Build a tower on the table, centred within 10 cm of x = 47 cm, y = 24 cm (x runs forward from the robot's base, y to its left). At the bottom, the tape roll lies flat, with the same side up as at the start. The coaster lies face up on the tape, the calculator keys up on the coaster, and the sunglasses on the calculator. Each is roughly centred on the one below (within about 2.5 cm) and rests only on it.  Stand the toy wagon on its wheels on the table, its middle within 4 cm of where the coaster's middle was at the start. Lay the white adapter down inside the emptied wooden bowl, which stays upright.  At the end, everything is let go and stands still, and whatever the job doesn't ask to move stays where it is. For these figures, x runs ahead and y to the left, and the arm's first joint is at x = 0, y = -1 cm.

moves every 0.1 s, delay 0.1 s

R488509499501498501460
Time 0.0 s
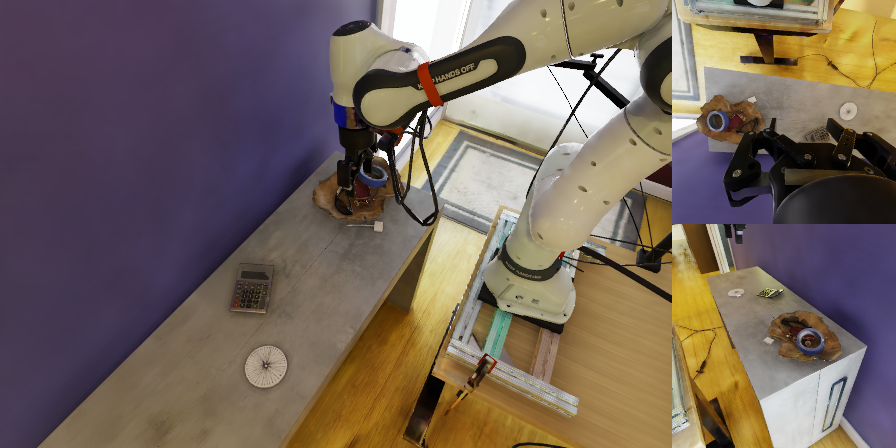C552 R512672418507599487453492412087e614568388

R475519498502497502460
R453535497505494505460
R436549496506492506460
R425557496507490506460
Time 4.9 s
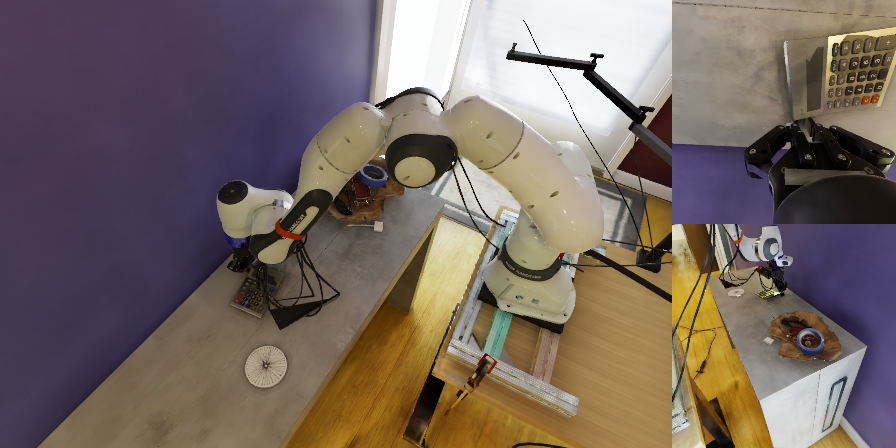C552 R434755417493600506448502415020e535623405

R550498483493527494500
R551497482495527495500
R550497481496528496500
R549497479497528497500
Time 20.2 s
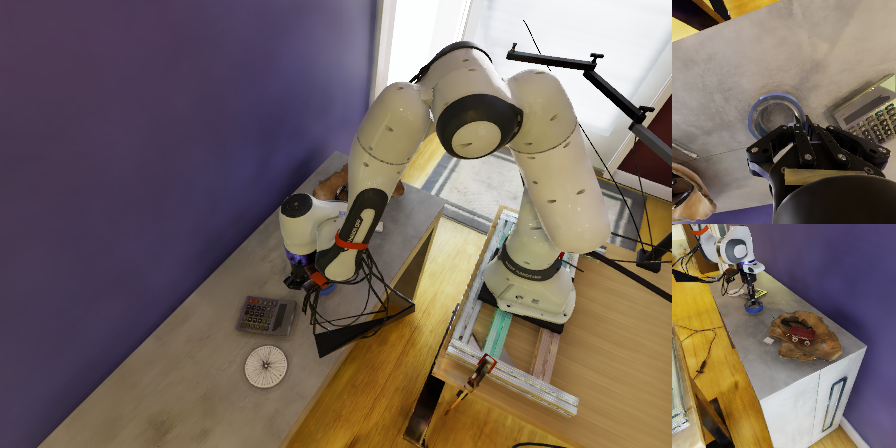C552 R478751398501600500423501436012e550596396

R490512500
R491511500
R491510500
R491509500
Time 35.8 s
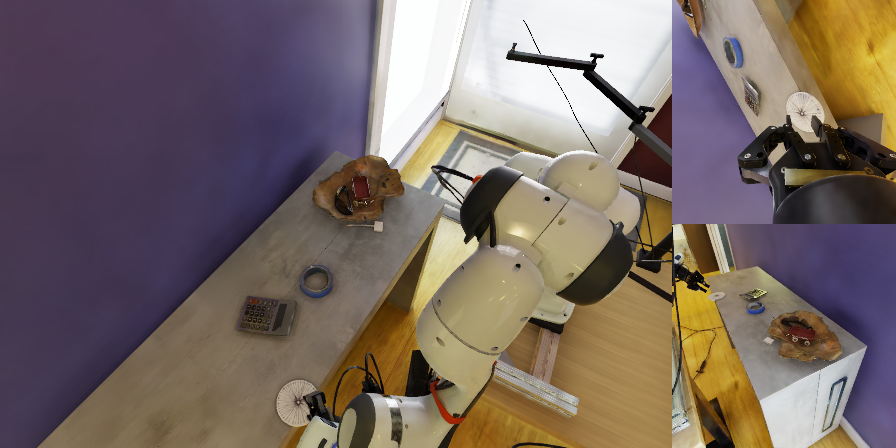C552 R482741318461571559519569430040e566608338

R503505490527468500500
R506514489527478506500
R510524486526487512500
R506530487523493515500
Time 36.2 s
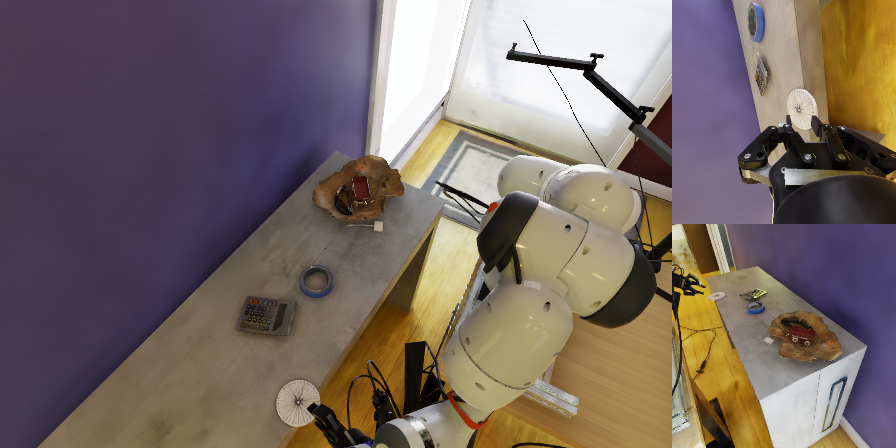C552 R486742314442553562534585459040e573614330

R498535486519496516500
R486530493512497513500
R478523500507498509500
R474515505503498506500
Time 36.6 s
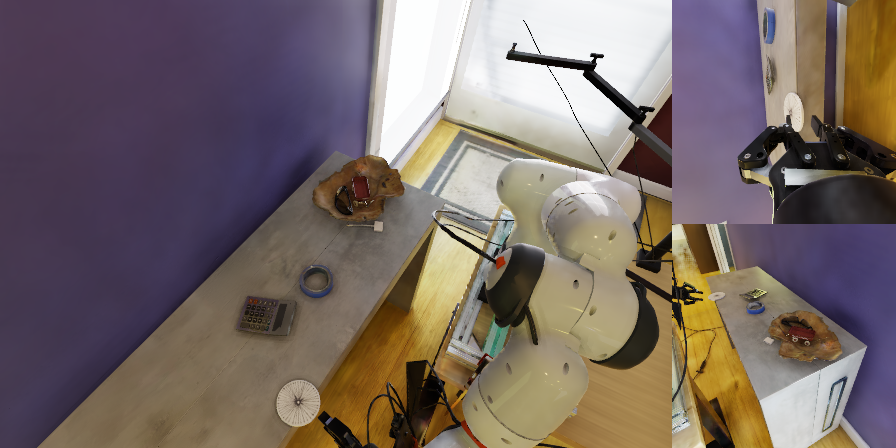C552 R490750313434535567526594476040e577628321

R475508506502498504500
R480507504
R484509502
R488510499
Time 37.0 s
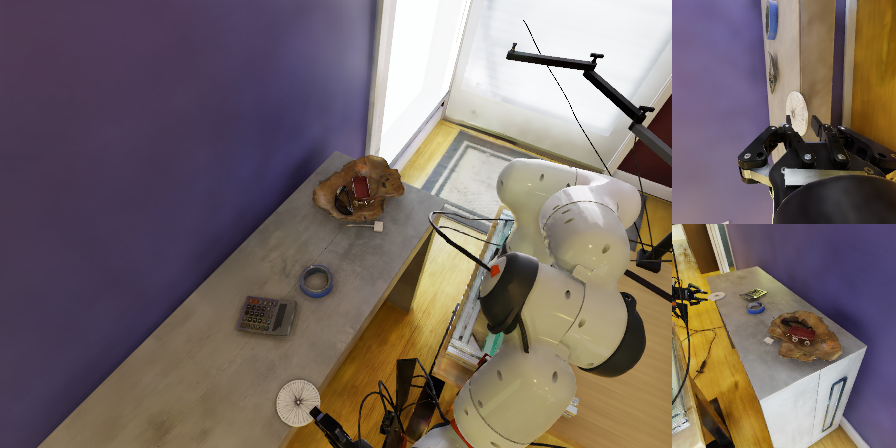C552 R485751316433531568522595479040e576632321

R491511497
R492511496
R493511495
R494510496
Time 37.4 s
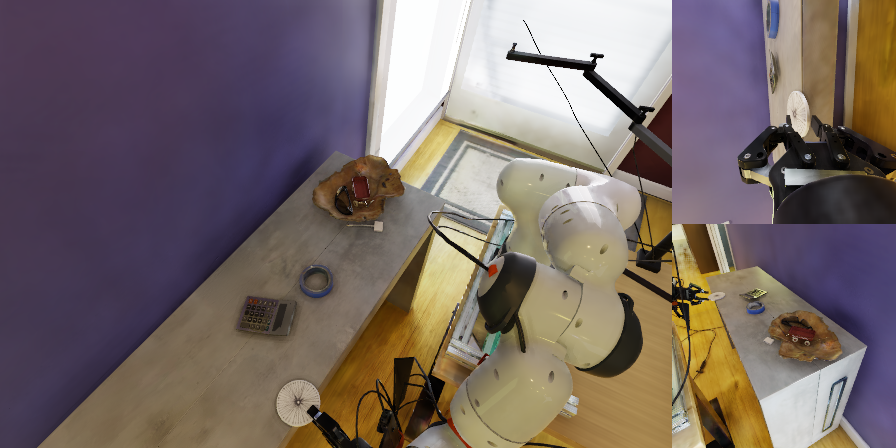C552 R483751316433530568522595479040e576633321

R496509497
R498506498
R500502498
R502500499
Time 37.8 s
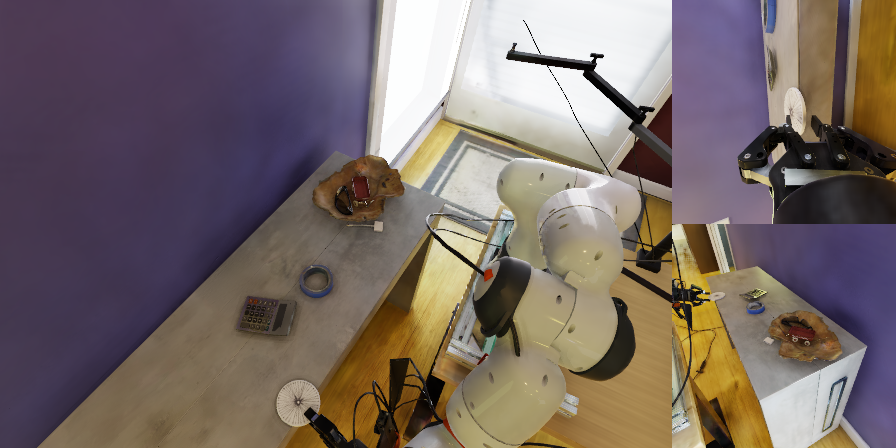C552 R482754316432530567522595480040e575635321

R502498499
R502498500
R502498501
R501498501
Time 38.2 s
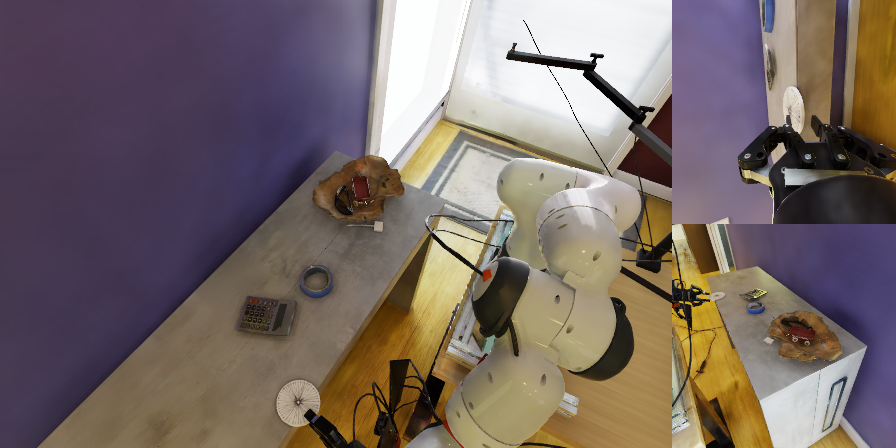C552 R482754315432531566522595479040e574636321

R501498502
R501497502
R501497501
R502497501
R502498501
R502498501
R502498502
R502499502
R502499503
R501499502
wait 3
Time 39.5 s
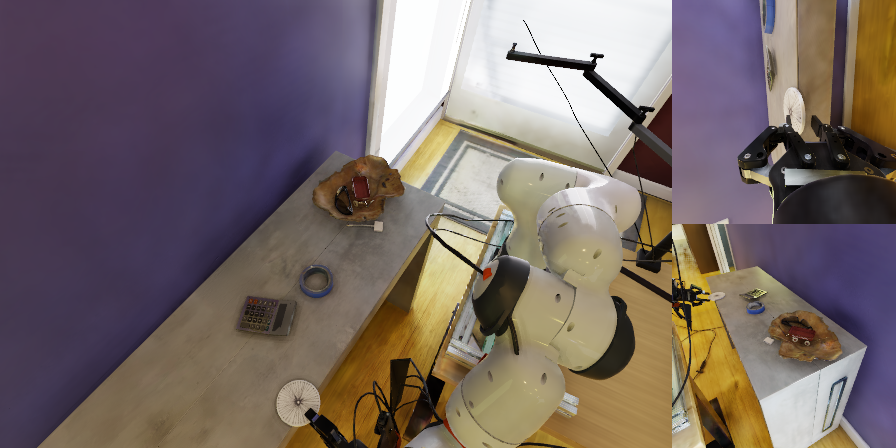C552 R482754315432531566522595479040e574635321

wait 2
R500500500500500500460
R500500500500500500460
R500500500500500500463
R500500500500500500472
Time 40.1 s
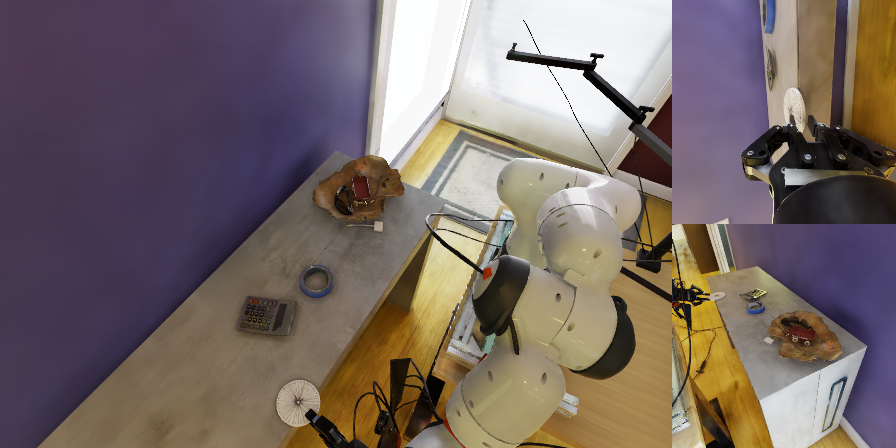C552 R482754315432531567522595479028e574635321

R500500500500500500481
R500500500500500500490
R500500500500500500490
R500500500500500500490
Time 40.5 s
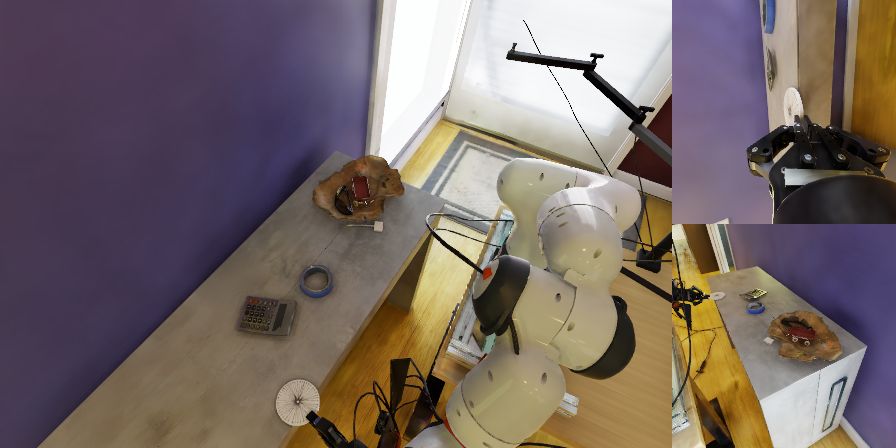C552 R482754315432531566522595479011e574634321

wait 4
R500495500
R500490500
R494475506499501499490
R489461511499502499490
R483449520498504498490
R479442527498504497491
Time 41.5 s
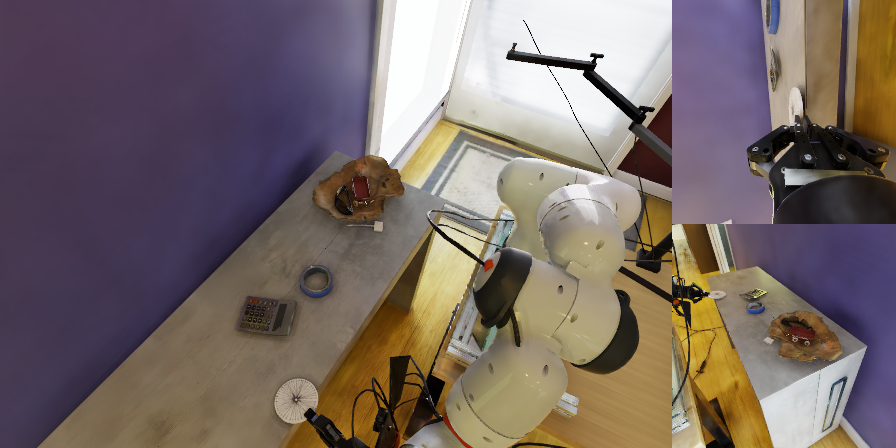C552 R481748316433531567521595477009e574630323

R485449543499505496492
R493460556499505496492
R507478573499506497492
R516490584500506497492
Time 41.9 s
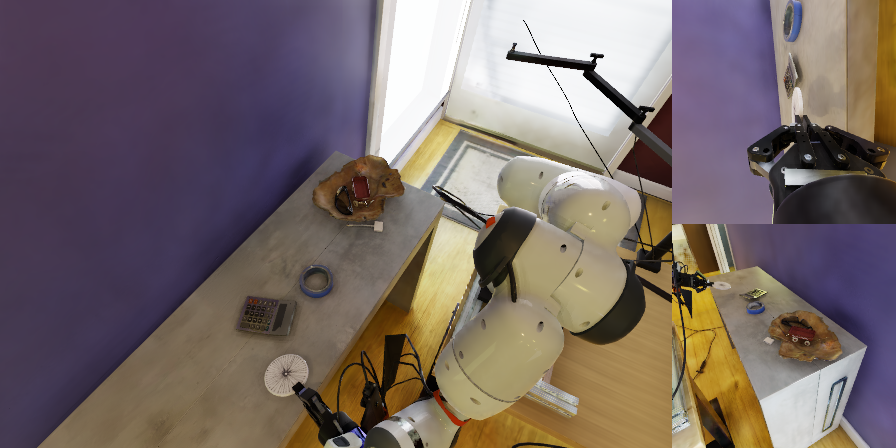C552 R475735326437533570521594475008e572618328

R522498590499507498492
R523500592499507499492
R523498591498507500492
R521497590497508500492
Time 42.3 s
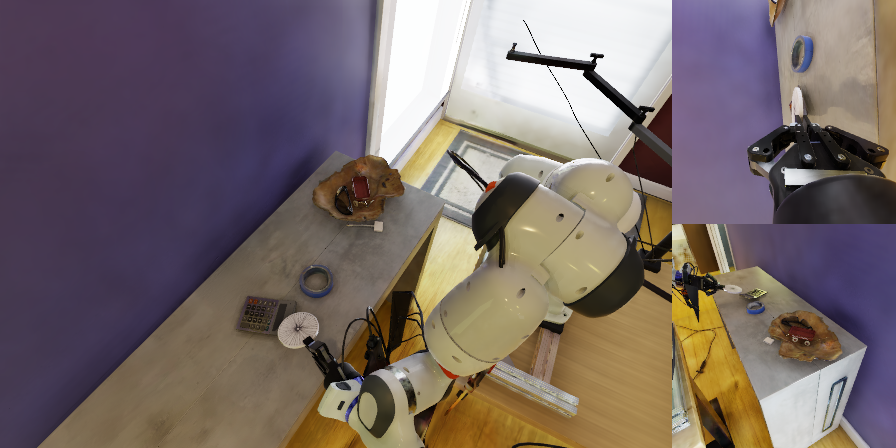C552 R480734352444533576521594475008e570609335

R520496586497508500492
R518495583497508501492
R514494568497506501492
R510494554497505501492
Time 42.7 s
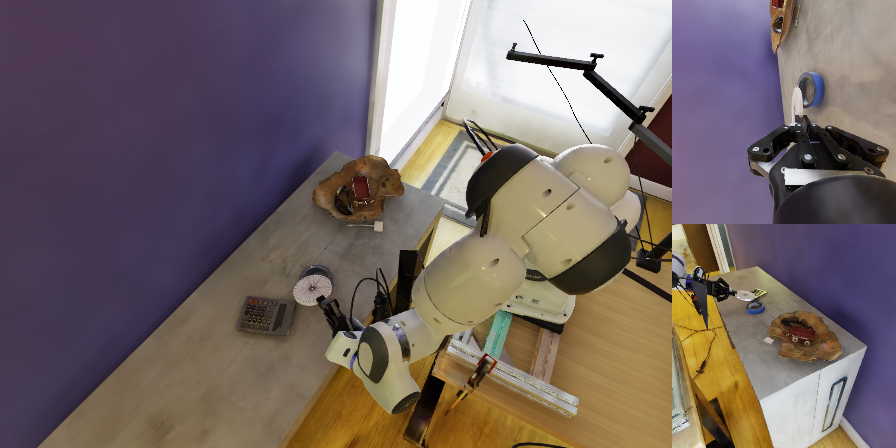C552 R487735380450533580519594473008e567604341

R503494531498503501492
R498493513498502502492
R493493502
R491494498
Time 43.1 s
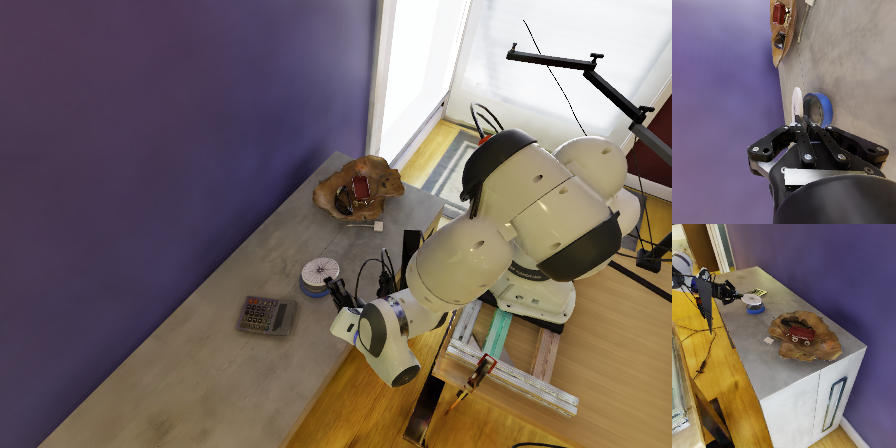C552 R492735394454534582519594472008e565602345

R491494499
R491494499
R492495499
R493496499
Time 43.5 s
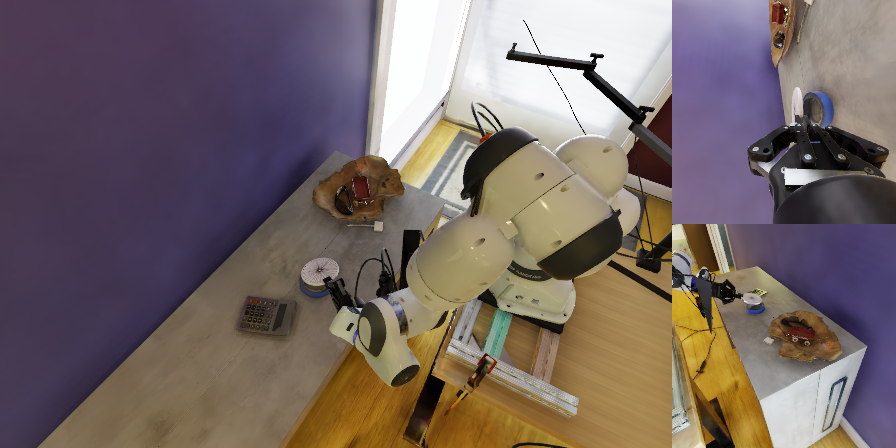C552 R491734394454535582518594470008e565601346

R495497499
R496499498
R497500499
R498501499
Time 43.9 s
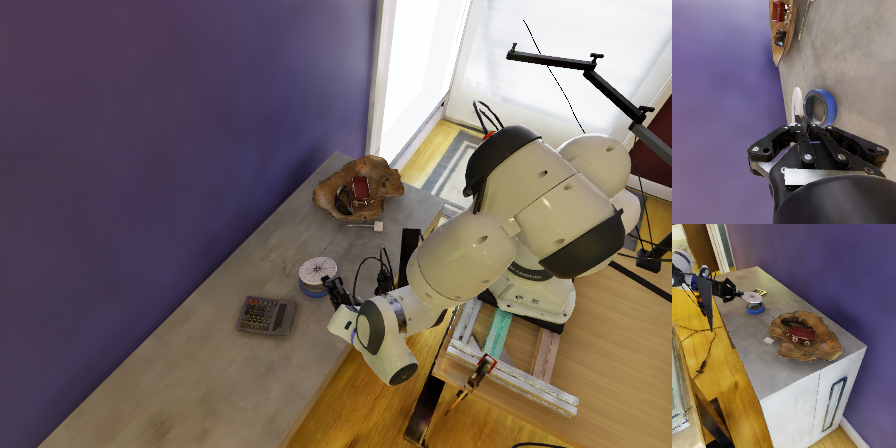C552 R490733394454535582517594470008e566600346

hold
hold
hold
R500502501
R500502501
R500502501
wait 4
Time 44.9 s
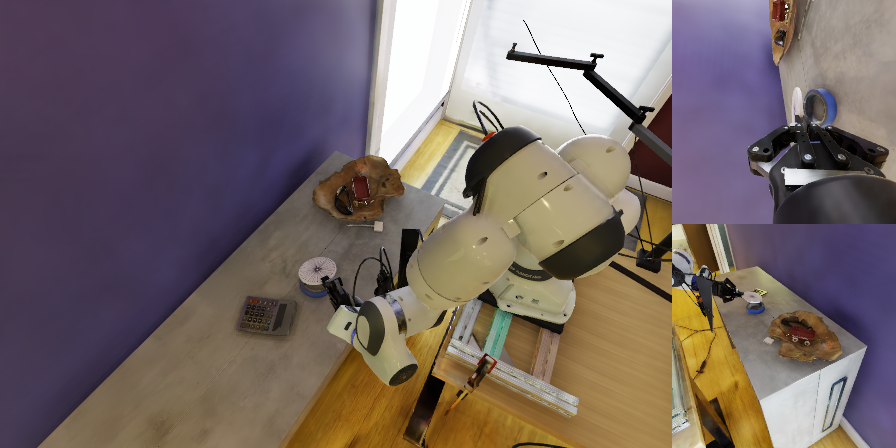C552 R490733394453534582517594470008e566601345

hold
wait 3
R499506500
R499511500
R498515500
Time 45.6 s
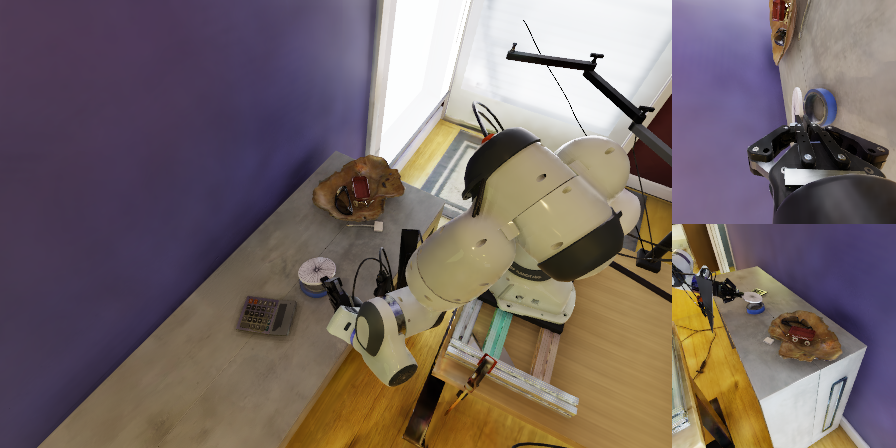C552 R489734394453534582517594470008e565601345

R499517500
R499516500
R499516500
R500515500
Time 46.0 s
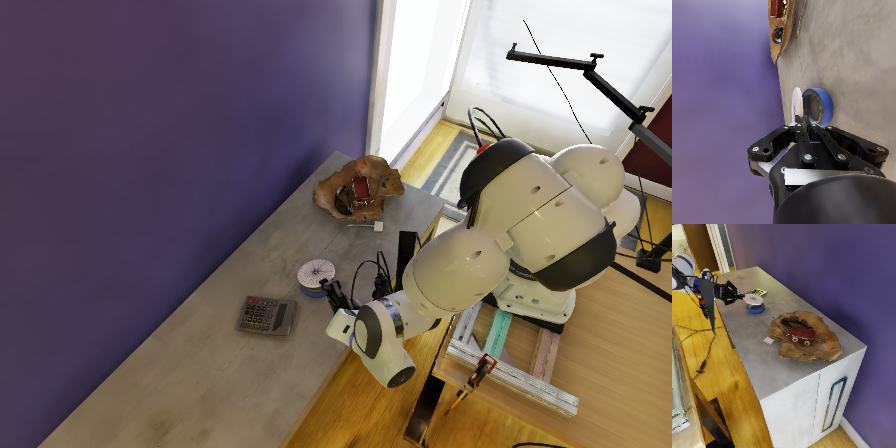C552 R489737394453534582518594472008e564605343

R500515499
R501513499
R502510499
R502508499
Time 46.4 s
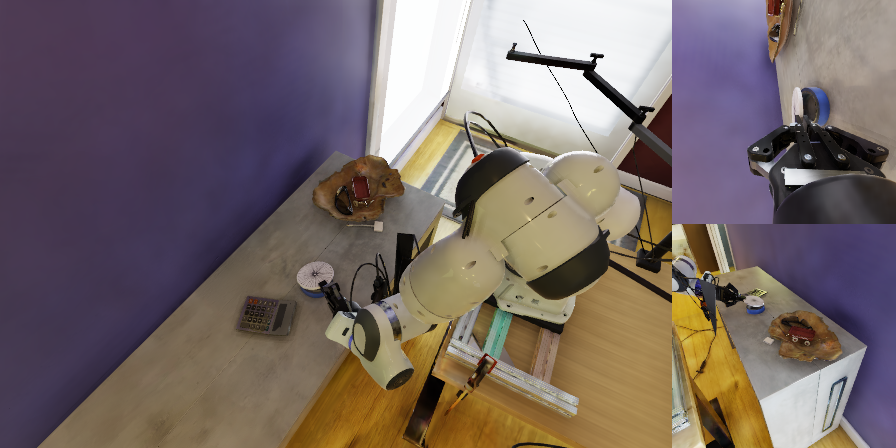C552 R488740394452533581518594472008e563607342

R503506499
R503505499
R503504500
R503503500
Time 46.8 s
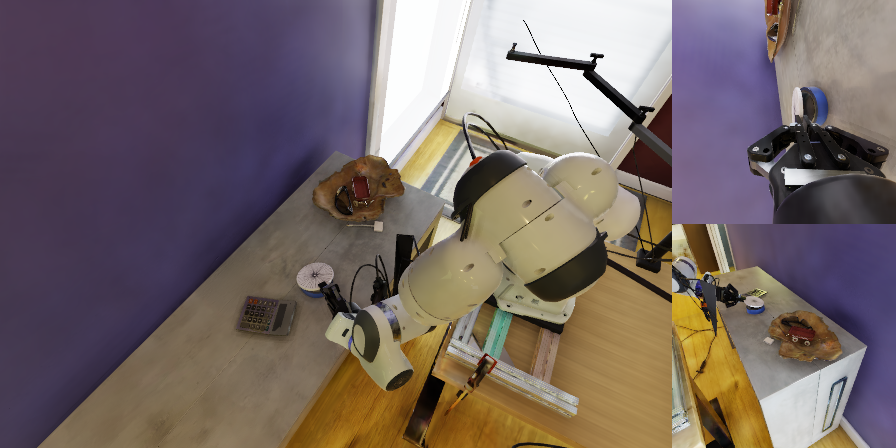C552 R488741394453533581517594472008e562608342

R502502500
hold
R502501500
R502501500
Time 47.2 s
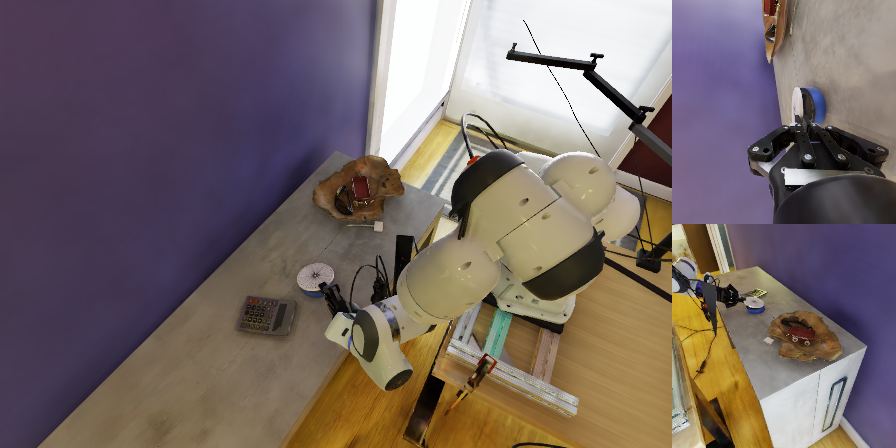C552 R488741394453534582517594470008e562608342

R502501500
R502500500
R502500500
R502500500
R502500500
R502500500
R502500500500500499522
R502500500500500499522
R502500500500500499522
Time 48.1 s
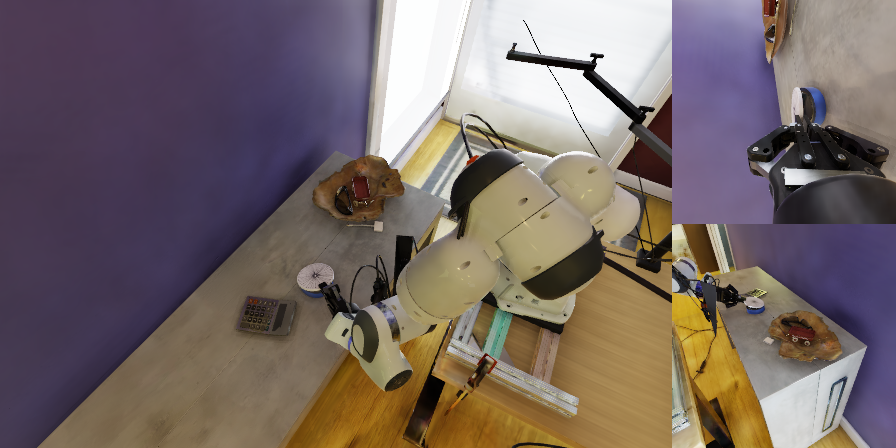C552 R488742394453534582517594470013e562608342

R500498501500500500513
R499496501
R499496501
R499496501
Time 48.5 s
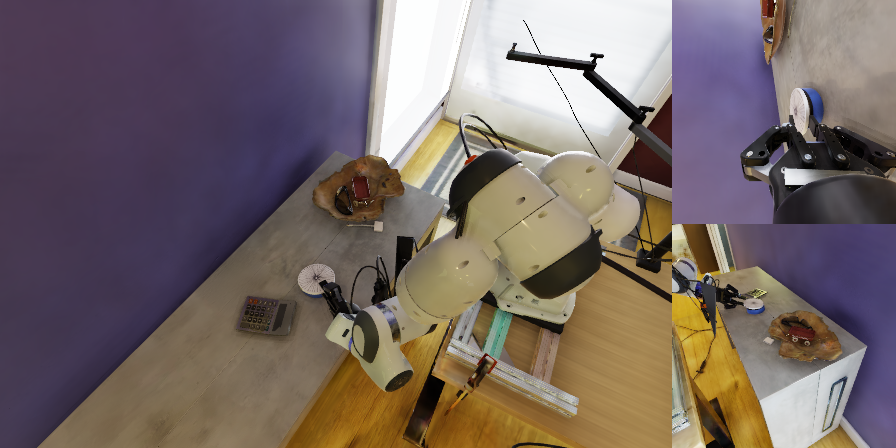C552 R489742394454535581517594470031e561608343

R499496501
R499496501
R500497501
R500498500
hold
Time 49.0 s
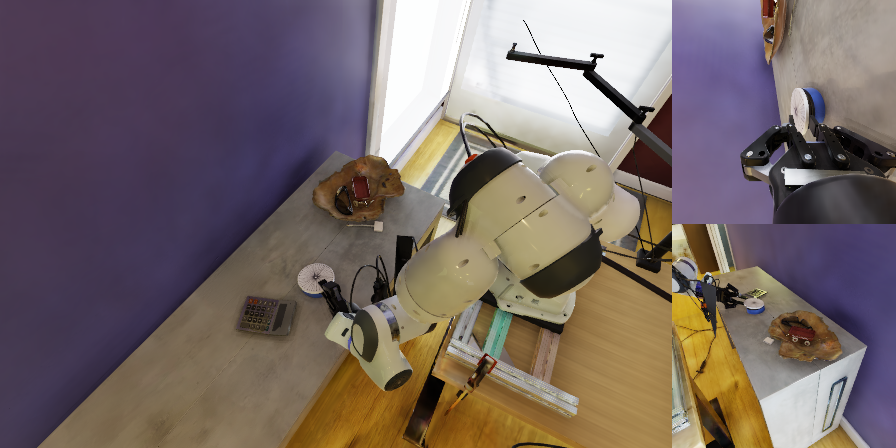C552 R488742394454535582517594470031e561608343

R502502500
R502505500
R503509500498500498500
R502513500497500498500
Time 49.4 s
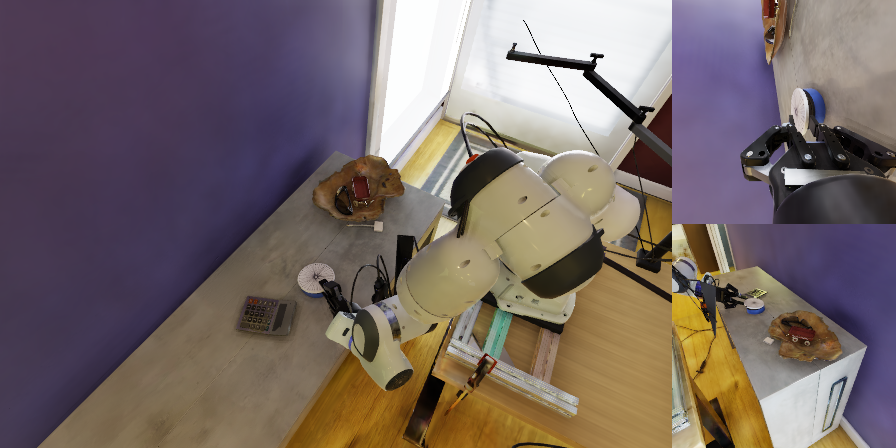C552 R489742394454535582517594470031e562608343

R501515500495500497500
R500516501494500496500
R499515502494500496500
R498513503494500497500
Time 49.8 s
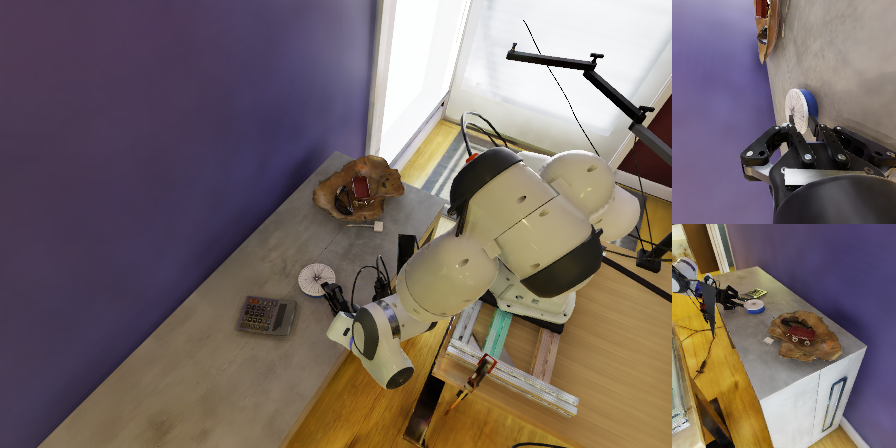C552 R490745393455540580520592465031e561608343

R497509503496499498500
R497506502498499498500
R497504501
R497503500
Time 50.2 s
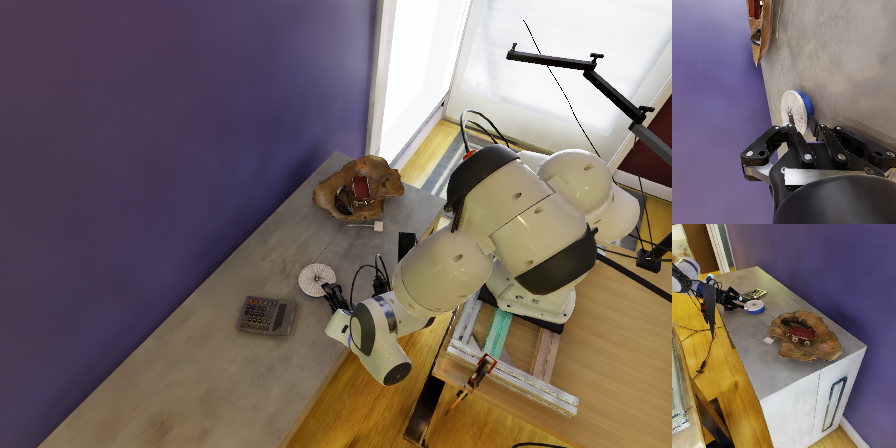C552 R490747394456543579521590462031e560608344

R497503500
R497503500
R497503500
R498502500
R499502499
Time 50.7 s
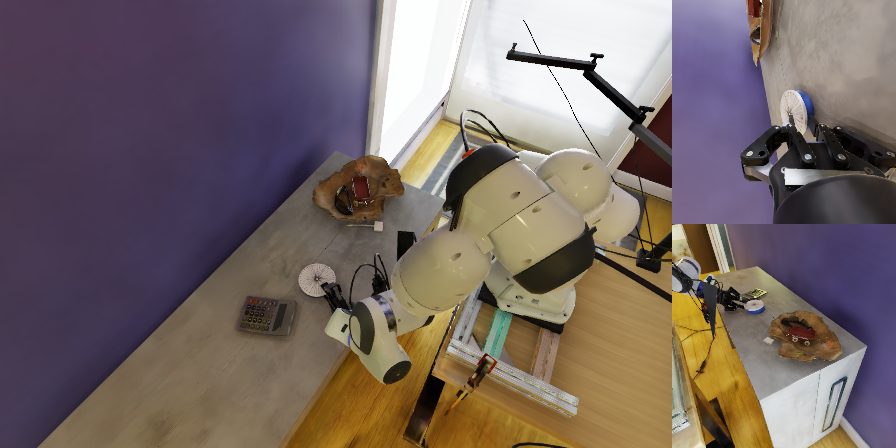C552 R490747394456544579521590462031e560608345

R499501498
R499501498
R499500498
hold
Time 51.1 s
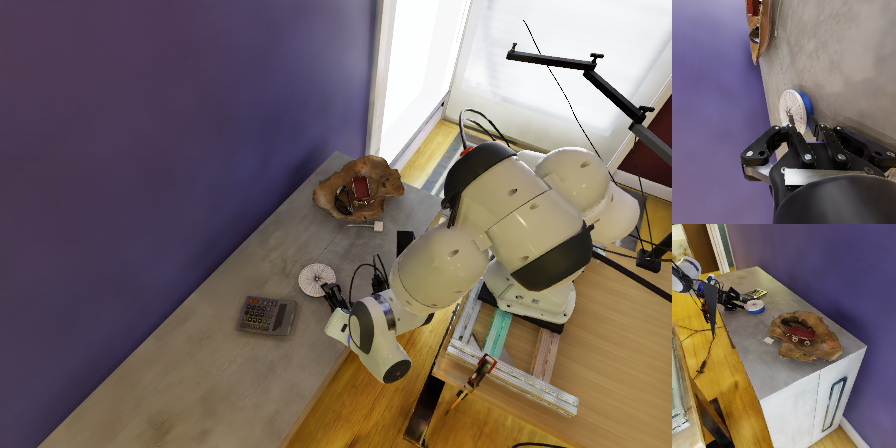C552 R490748394456544578522590462031e559607345

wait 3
R501500496
R504500492
R509492484
R513483479
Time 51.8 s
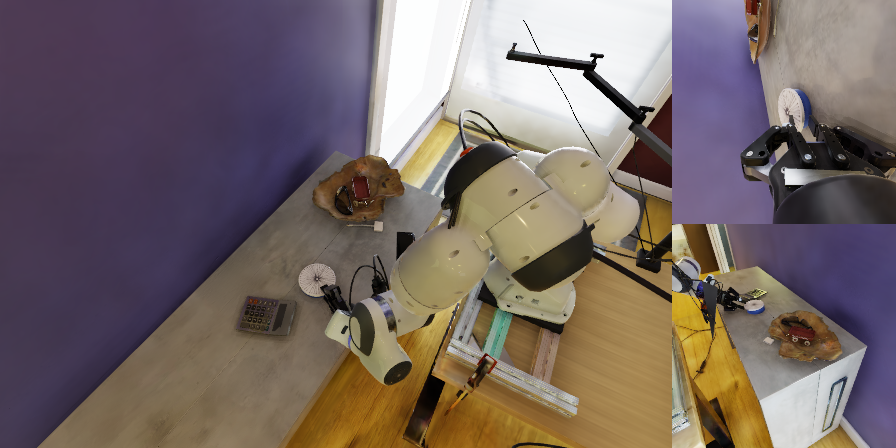C552 R490748392456545577523589461031e560607345

R510466476502499501500
R508451475502497500500
R499459477503488497500
R491472479503480495500
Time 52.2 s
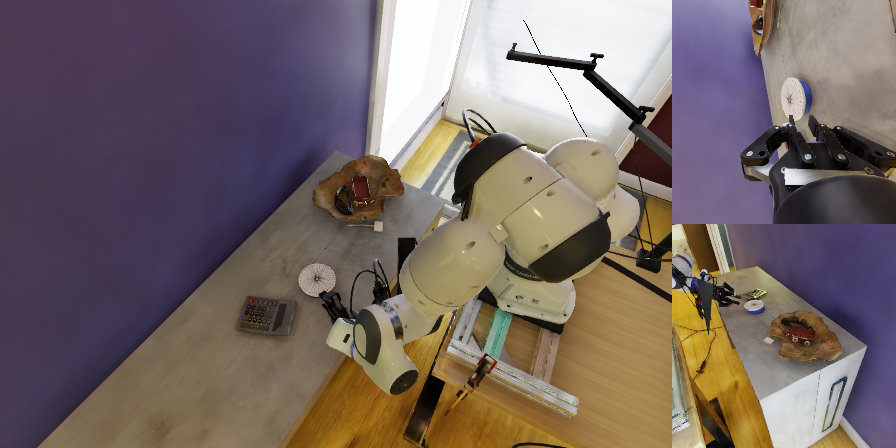C552 R489741384452545575525589462031e563603346

R481488481504473494500
R475501482504470493500
R472509482504470492500
R470512482504470492500
